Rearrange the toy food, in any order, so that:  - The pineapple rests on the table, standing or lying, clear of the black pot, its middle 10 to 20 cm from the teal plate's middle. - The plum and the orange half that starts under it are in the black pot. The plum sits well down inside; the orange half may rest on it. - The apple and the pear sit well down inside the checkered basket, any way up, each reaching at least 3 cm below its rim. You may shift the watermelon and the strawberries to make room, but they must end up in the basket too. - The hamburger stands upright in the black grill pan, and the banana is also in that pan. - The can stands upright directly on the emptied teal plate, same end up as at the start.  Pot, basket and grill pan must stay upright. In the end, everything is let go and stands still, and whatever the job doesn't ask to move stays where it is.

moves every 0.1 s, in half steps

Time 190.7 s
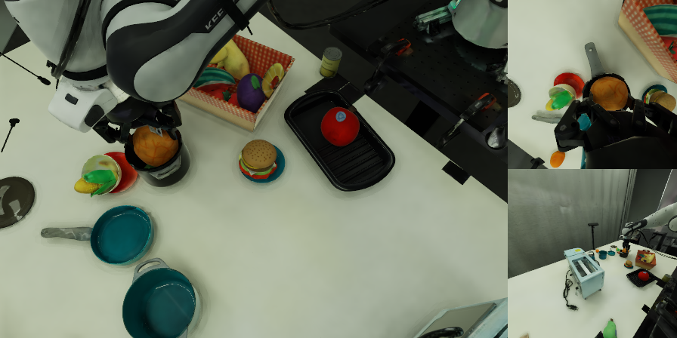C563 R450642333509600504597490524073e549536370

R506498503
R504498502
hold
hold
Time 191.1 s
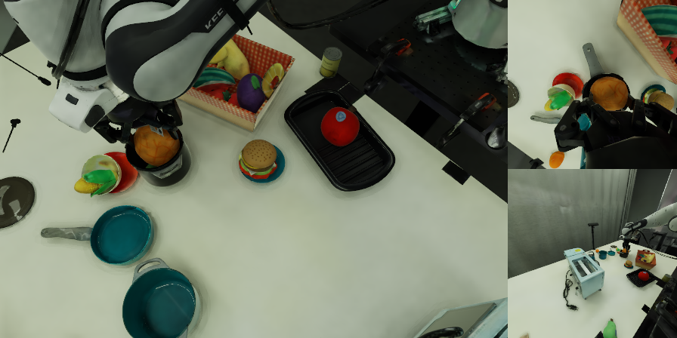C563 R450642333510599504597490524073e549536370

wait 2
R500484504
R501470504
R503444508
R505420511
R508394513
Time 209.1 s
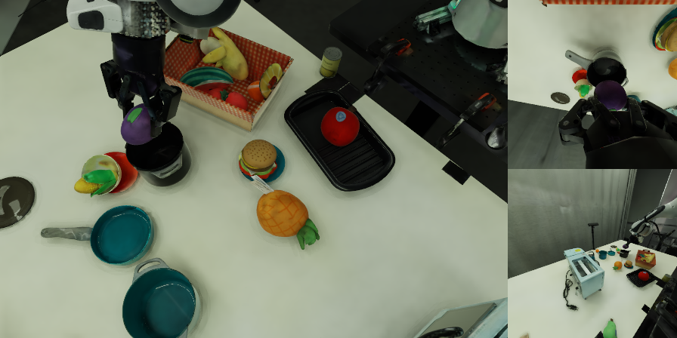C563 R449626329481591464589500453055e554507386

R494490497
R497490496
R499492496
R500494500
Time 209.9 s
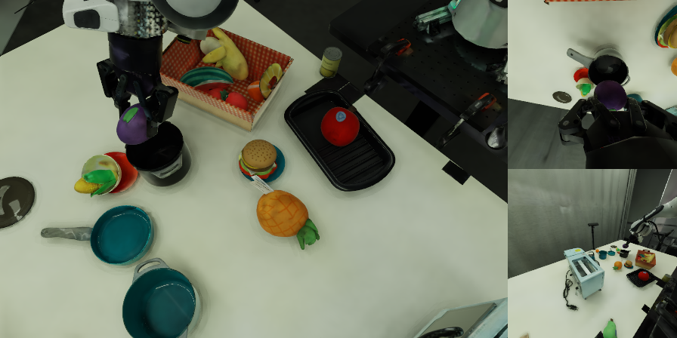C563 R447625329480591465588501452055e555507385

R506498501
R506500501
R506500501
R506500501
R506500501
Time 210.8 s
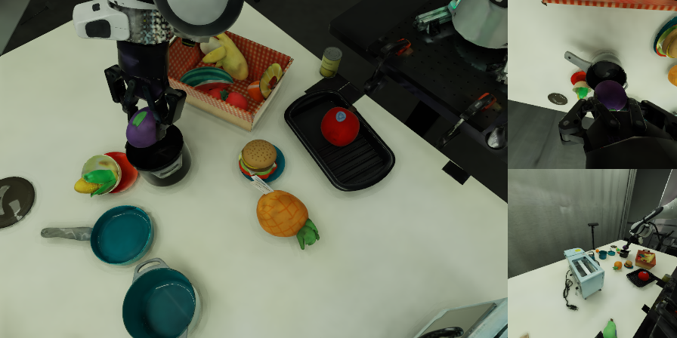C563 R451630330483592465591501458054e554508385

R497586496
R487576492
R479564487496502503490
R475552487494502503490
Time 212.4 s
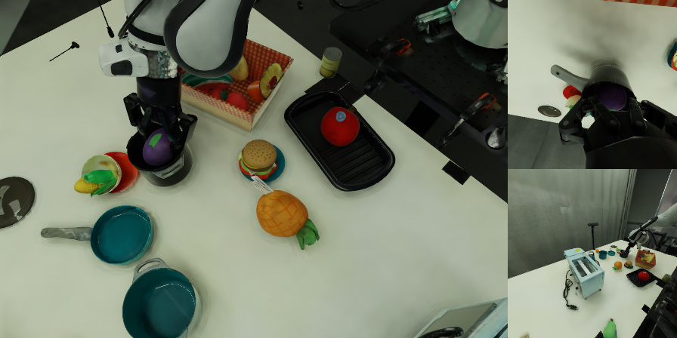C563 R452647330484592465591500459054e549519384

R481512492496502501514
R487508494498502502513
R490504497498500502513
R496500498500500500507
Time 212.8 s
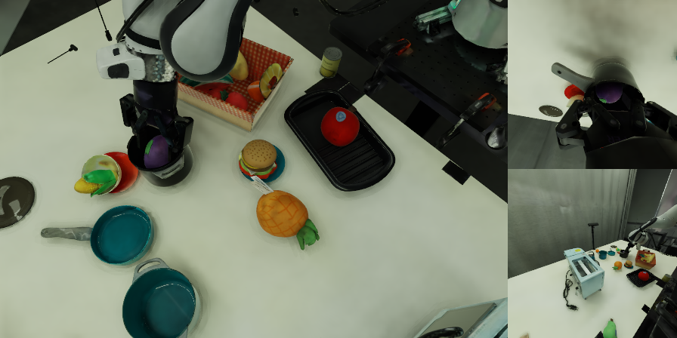C563 R449648329483591463591501458067e548521385

hold
R504496500
R506498501
R506498501
R506498501
R506498501
R506498501
R506498501
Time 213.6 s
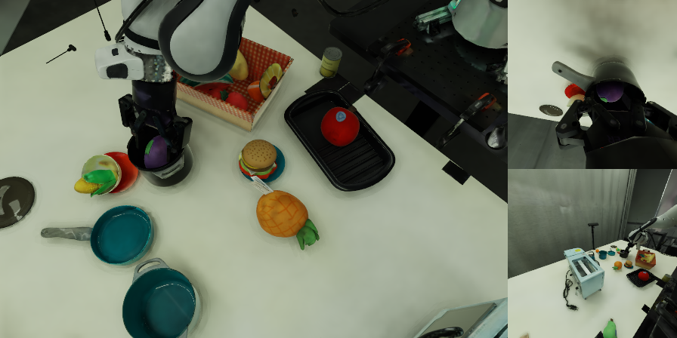C563 R449648329482591463591501458067e548522385

R506498501
R506498503
R506498503
R503498504
R503498504
R503492504
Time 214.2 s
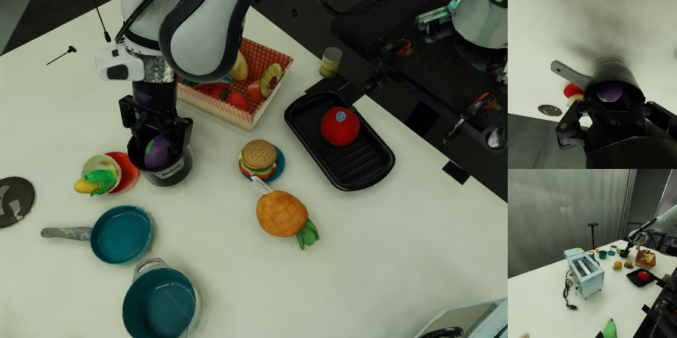C563 R449648329483591463591500459067e548521385

R501486504
R501446504
R501410504
R507402507503510492500
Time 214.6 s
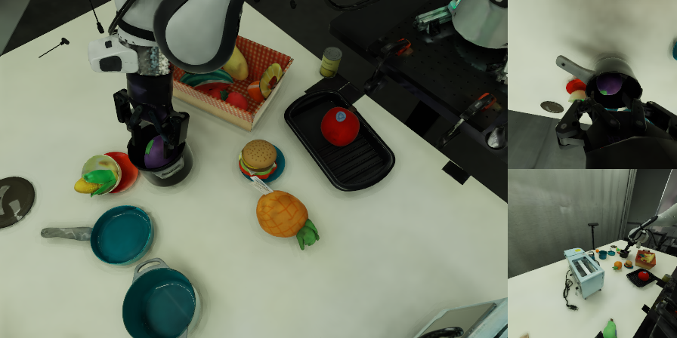C563 R448642328483591463591500458067e549518385

R513406510506520485500
R524430519509532475500
R529452524510540471500
R536466533512544469500
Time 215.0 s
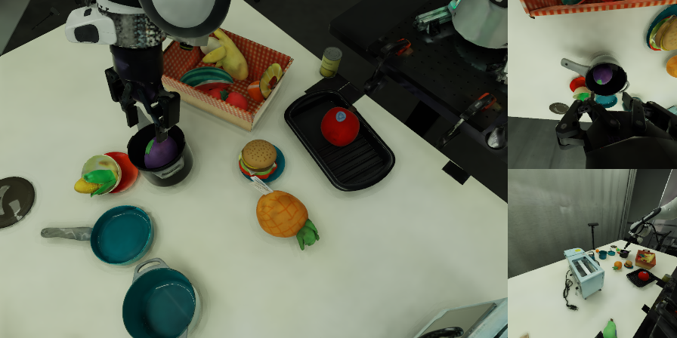C563 R450630330489594468583491445067e554510383

R541472541512546469500
R550472552514546471500
R559470560514546471500
R567470565515546474500
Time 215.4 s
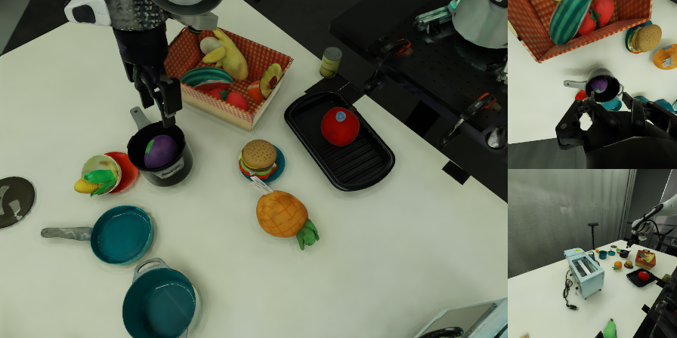C563 R456626338498597476566483427067e557504381

R574468568515544476500
R578470570515540478500
R580472568513538479500
R580476570513538479500
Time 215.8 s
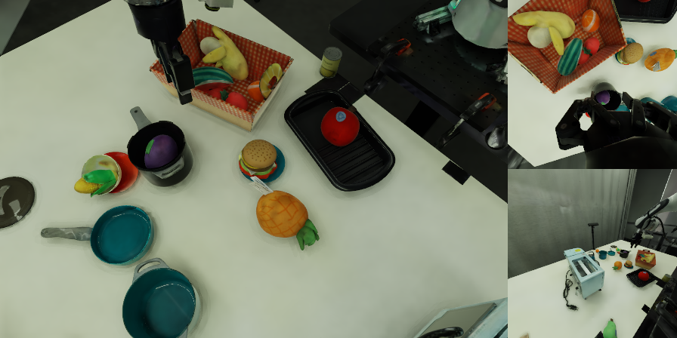C563 R466621348505598483547482413067e562497382

R582478570514538482500
R582482568516540482500
R583484567519540480500
R579488562519542480500
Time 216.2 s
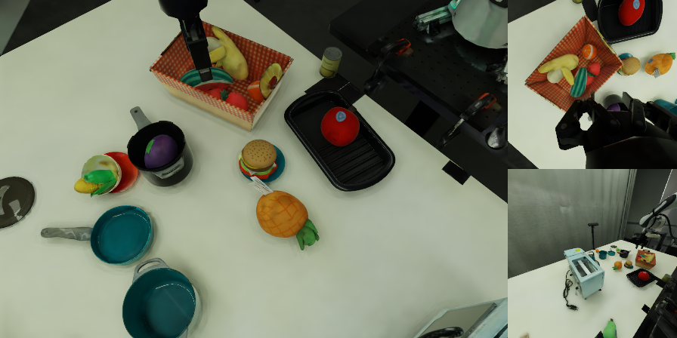C563 R476619360513599490526487404067e567491383

R576492558521544480500
R568500553522546483500
R561506546524546483500
R552512537524544485500
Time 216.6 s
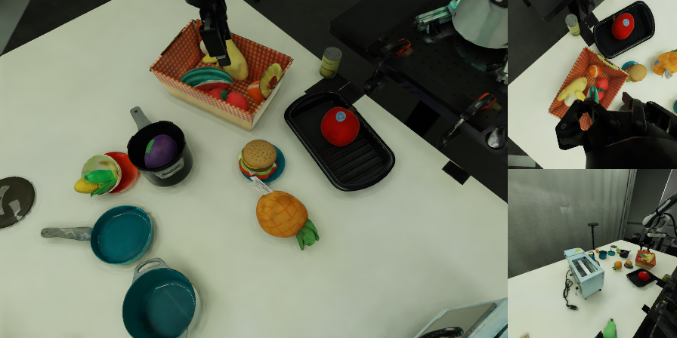C563 R486619369522598497501497400067e571488383

R543516527522542487500
R530514516517530490500
R523518511515526492500
R517522508515524492500
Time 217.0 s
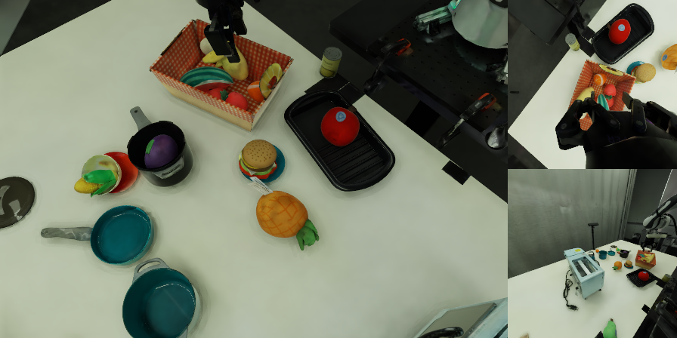C563 R491620372528596502484506402067e571488382

R511522505513520494500
R506528503513518494500
R502530500515516496500
R498532500515516496500
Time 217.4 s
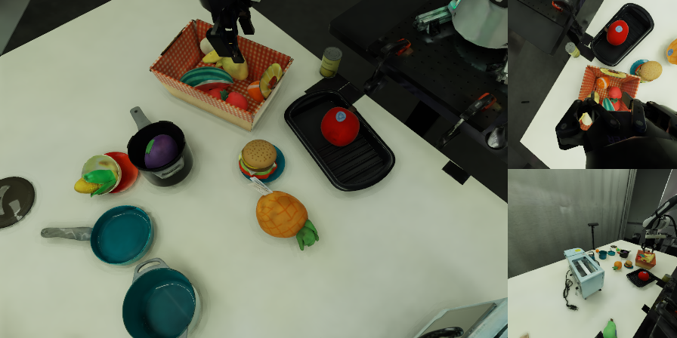C563 R494621374531595505474513404067e571488381

R496534498515516494500
R494534497515516494500
R488528497511510495500
R484522496506506499500
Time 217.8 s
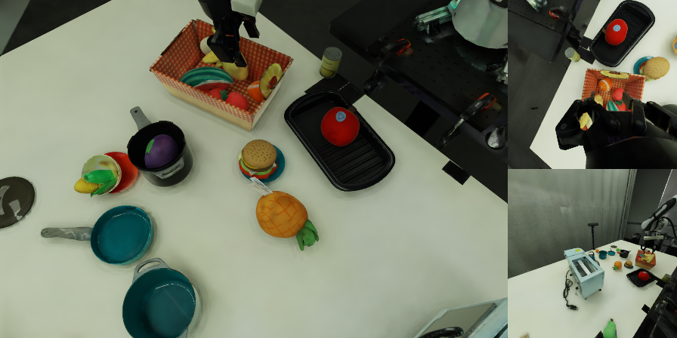C563 R495624374534594507467519408067e570490379

R482516496
R485514494
R485512494
R485512492
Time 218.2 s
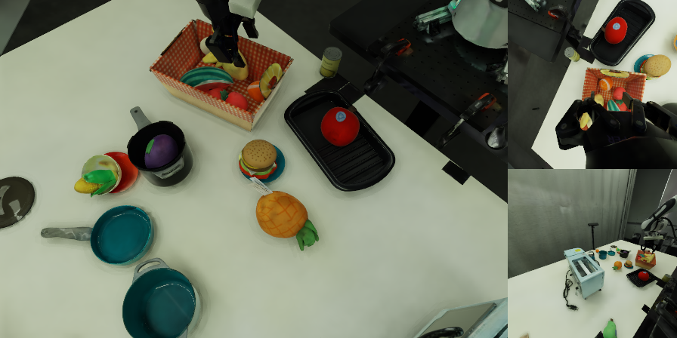C563 R494624374534594508466520408067e569491378

R487512492
R491512493
R495508495
R498504498
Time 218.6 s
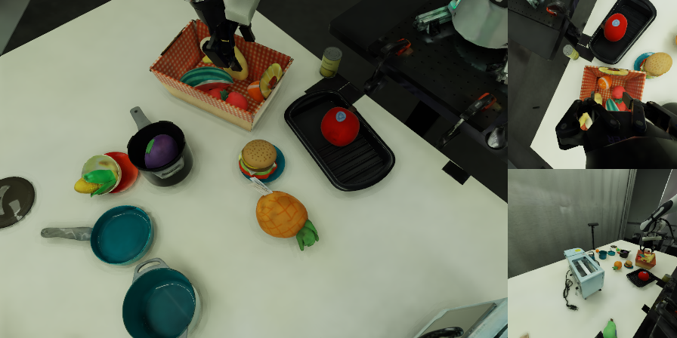C563 R493626374534594509467521408067e568493377

hold
R502496498
R502496498
R502496498
R502496498
R502496498
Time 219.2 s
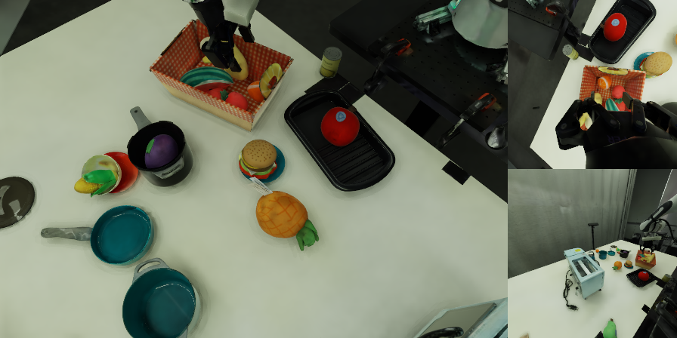C563 R493626373534594509466521408067e567493377

R504496500
R504496500
R504496500
R504520499
R506544499500504500500
R514572500
R522596505
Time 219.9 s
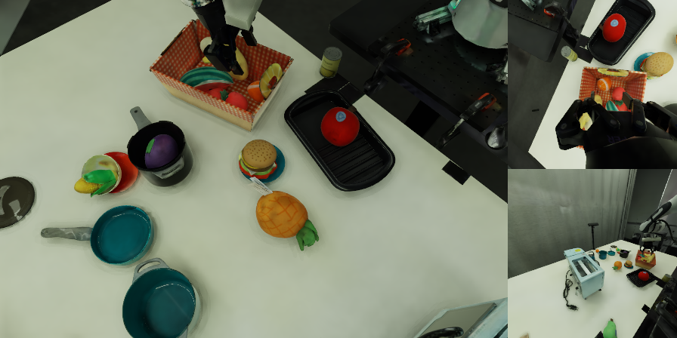C563 R494630373536593508465521409067e566495377

R522606505
R524604505
R520592502
R516578502
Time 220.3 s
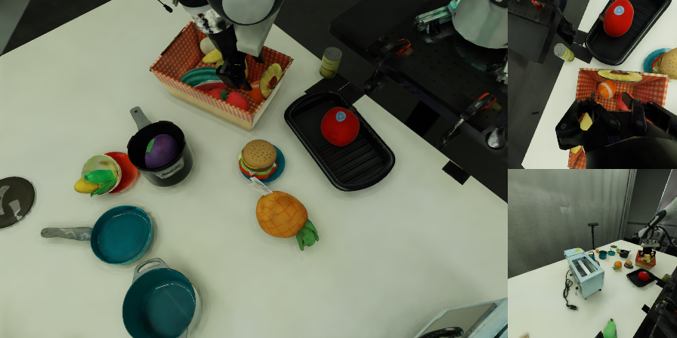C563 R499642374536593509464523410067e563499374

R510566501498496504500
R508556501496496503500
R506548501496496503500
R504542500496496503500
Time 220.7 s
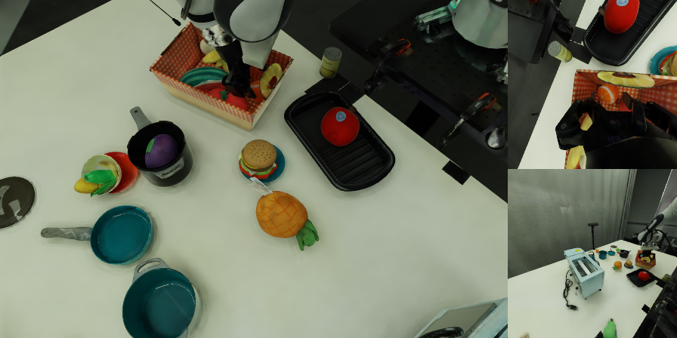C563 R501648375537593509463523410067e562502373

R502538502495496505500
R502538502495496505500
R502538500495496505500
R504536500496496503500
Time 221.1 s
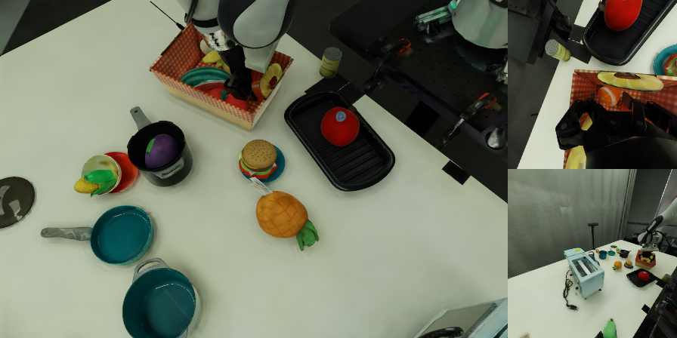C563 R501651375536593509463523410067e561503373

R502530500496496503500
R498526500496494503500
R496522500496494503500
R496520500496496503500
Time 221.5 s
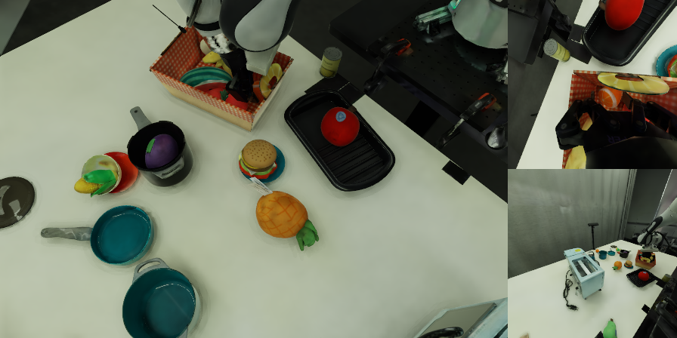C563 R502652375536593509463523410067e561504373

R496518500496496503500
R496518500496496503500
R496516500496496503460
R498510500498498502460
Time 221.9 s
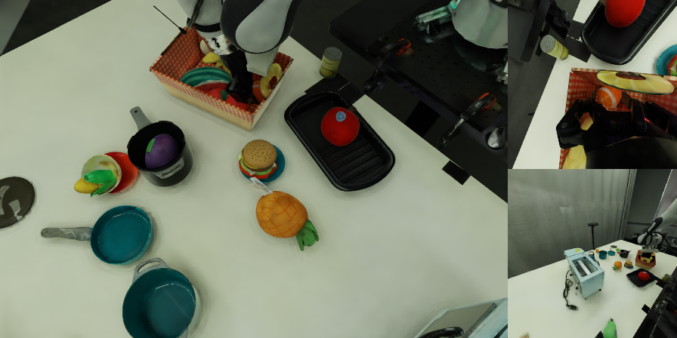C563 R501654375535593508464521409059e560505373

R500504500498498502460
R500500500500500502460
R500498498500500500460
R500496498500500500460
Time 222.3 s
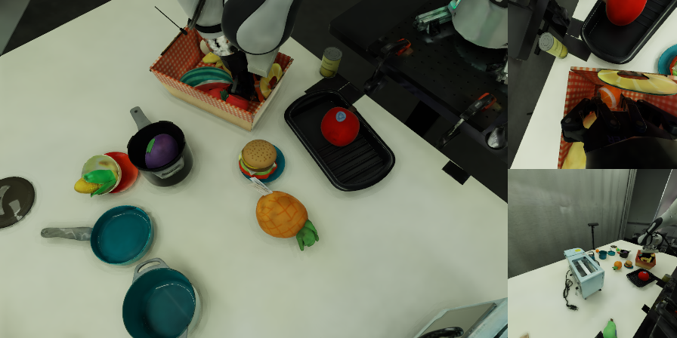C563 R501655375535593508465521409042e560505374

R500496498500500500460
R500496498500500500460
R500496498
R500496498
R500496498
R500496498
R500496498
R500496498
R500496498
R490464497
R478434495
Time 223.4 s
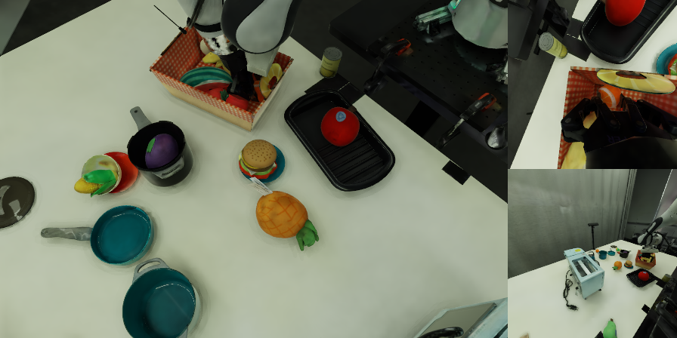C563 R500654374534594507465520409042e560504374

R466396494
R460368495
R460368501500490498490
R466380502498482502490
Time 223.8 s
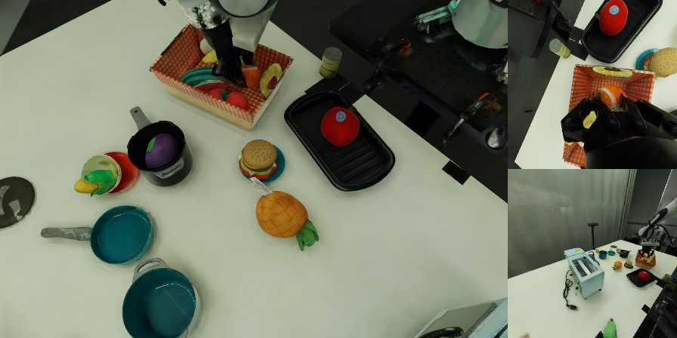C563 R494637371532595505466516407042e564497376

R465410492496468503490
R464434481491458505490
R456452468491454505490
R449464455493456505490
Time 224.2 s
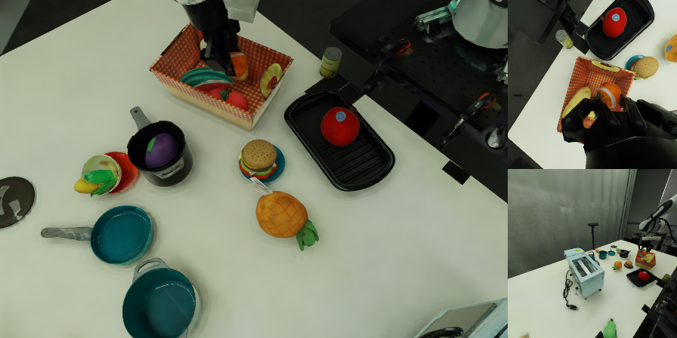C563 R487626367526596504483508402042e568493378

R442472447495460505490
R436476444495462505490
R430482445498466504490
R426490447498468502490
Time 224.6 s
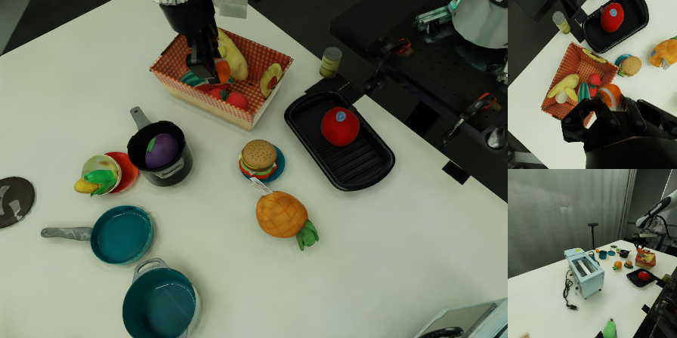C563 R479620356520598502500502400042e567494377

R424498446500468502490
R420504446500466502490
R418506446500466504490
R418506446500466504490
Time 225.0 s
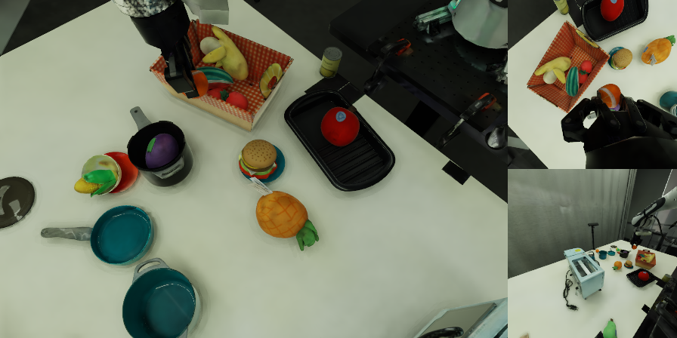C563 R470617346516599501516499401042e564499374

R416508445500466504490
R416512445501466504490
R418518446501464504490
R420524448501462506490
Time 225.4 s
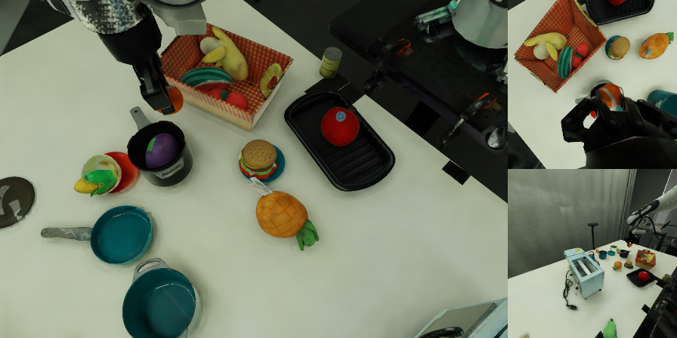C563 R460616336511599501533497406042e559507372

R427532455501462506490
R434536462501462506490
R450532480501474504490
R457534487503474504490
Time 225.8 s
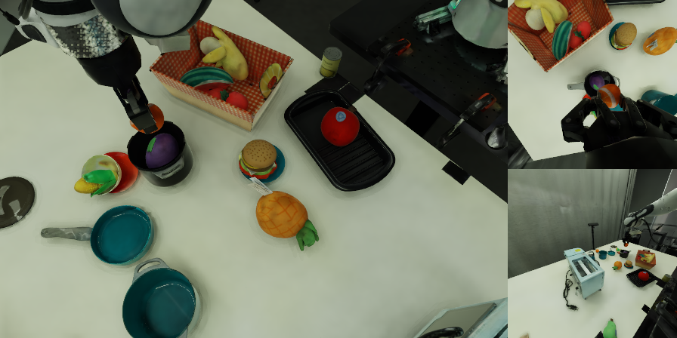C563 R453618328507600500548497412042e555516370

R463534491503474504490
R470530496503478504490
R474534499503480504490
R478536501503480504490
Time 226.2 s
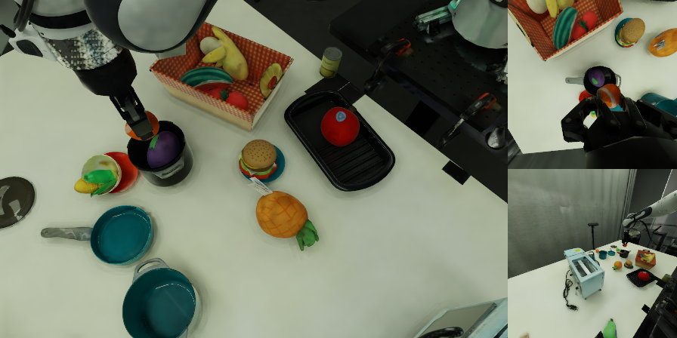C563 R451621327505600500556497417042e554519369

R478536501503480506490
R478538501501482506490
R478538501501482508490
R479538504501482508490
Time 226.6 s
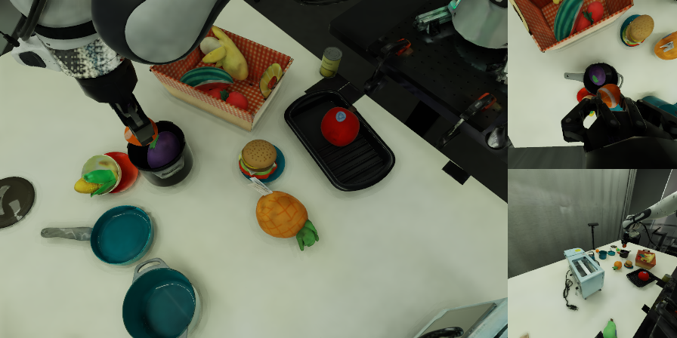C563 R449624326503600500564498423042e553521369

R481534506503484506490
R487530506503488504490
R489524507504494502490
R489520509504496502490
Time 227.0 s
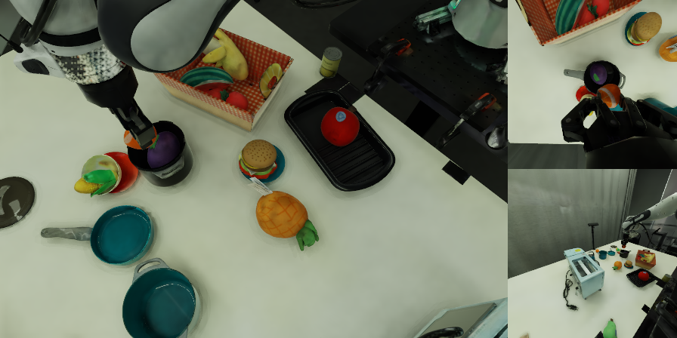C563 R449625325501600499567499426041e553522369

R489518509
R489518509
R489518509
R491516507
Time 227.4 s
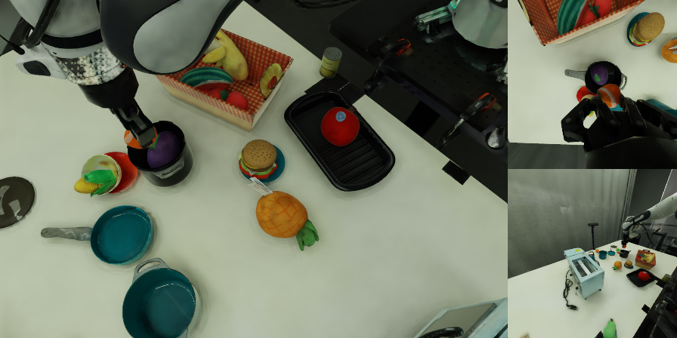C563 R448627326501600501568500426041e553523369

R492512503
R492506501
R494500497
R496498498
